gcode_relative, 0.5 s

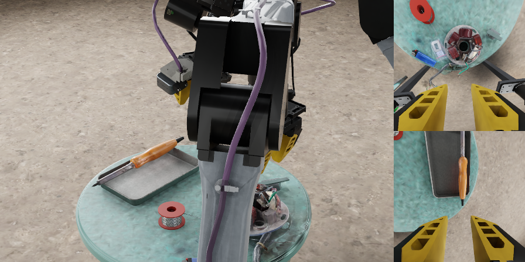R 450 -121 119, 25 21 -95, 97 0 26, 35. L 189 -14 149, 2 -9 -100, -6 -99 8, 35. Camera -286 662 642, 60 -65 -48, -74 -68 0

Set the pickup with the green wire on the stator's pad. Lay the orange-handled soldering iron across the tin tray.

T1 G91 G1 X0.0 Y0.0 Z0.0 A0.0 B0.0 C0.0 S34.7
T2 G91 G1 X-0.1 Y-0.1 Z-0.5 A0.0 B0.0 C0.0 S36.0
